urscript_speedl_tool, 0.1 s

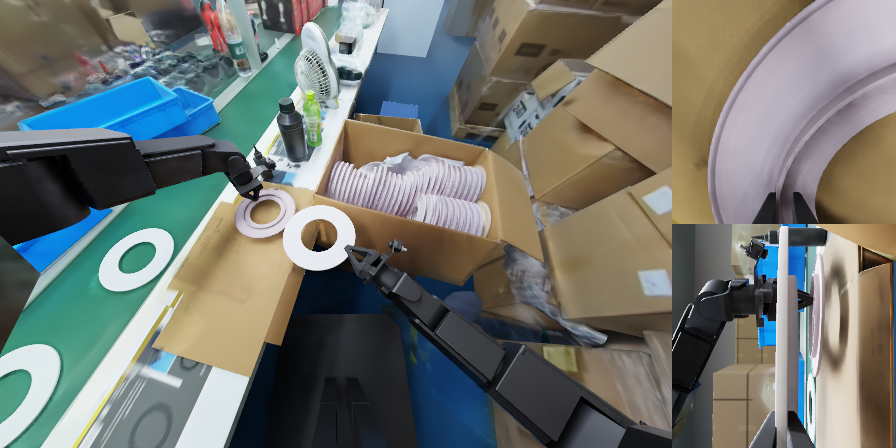R 35 460 189, -76 0 65, 0 100 0, 4. L -272 502 393, 0 100 0, 65 0 -76, 7. Base. Camera 543, 0 87 50, 100 0 0

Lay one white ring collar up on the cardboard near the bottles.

speedl(in_tool([0.000, 0.000, 0.000, 0.00, 0.00, 0.00]), a=5) # right
rq_move(255) # right
speedl(in_tool([-0.009, -0.023, 0.026, 0.04, 0.01, -0.04]), a=5) # left
rq_move(255) # left
set_base([0.000, 0.000, 0.00])
